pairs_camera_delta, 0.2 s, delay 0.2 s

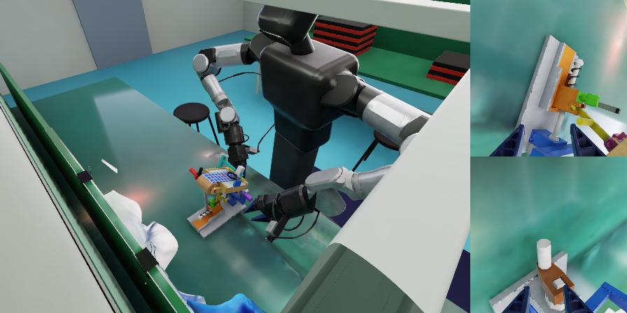R 30 101 1111, 23 97 -1, 50 -13 -86, 29. L 50 206 874, -74 40 55, -63 -70 -34, 40. Camera 871, 0 -76 -65

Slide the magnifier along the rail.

R: position x=+0 y=+0 z=+0 rotation rx=+0.0 ry=+0.1 rz=+0.0 grip=+1 | L: position x=-10 y=-29 z=-11 rotation rx=-12.6 ry=+7.6 rz=-4.3 grip=+1
